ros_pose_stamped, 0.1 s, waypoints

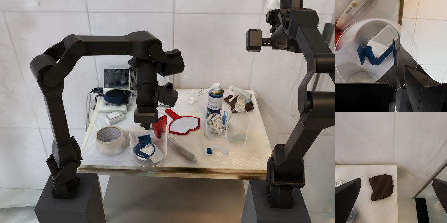R 359 -299 292, 77 1 -63, 1 -100 0, 86. L 128 77 146, -14 1 -99, -99 -8 13, 8. Camera -610 -26 741, 80 5 -59, 6 -100 0
right_pose: {position: {x: 0.3585, y: -0.2988, z: 0.2919}, orientation: {x: -0.904, y: -0.005, z: -0.428, w: 0.004}}
right_gripper: {position: 0.0860}
left_pose: {position: {x: 0.1280, y: 0.0774, z: 0.1459}, orientation: {x: 0.733, y: -0.677, z: -0.054, w: 0.042}}
left_gripper: {position: 0.0082}

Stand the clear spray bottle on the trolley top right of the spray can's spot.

right_pose: {position: {x: 0.3585, y: -0.2990, z: 0.2924}, orientation: {x: -0.904, y: -0.005, z: -0.428, w: 0.004}}
left_pose: {position: {x: 0.1280, y: 0.0774, z: 0.1699}, orientation: {x: 0.733, y: -0.677, z: -0.054, w: 0.041}}
left_gripper: {position: 0.0414}
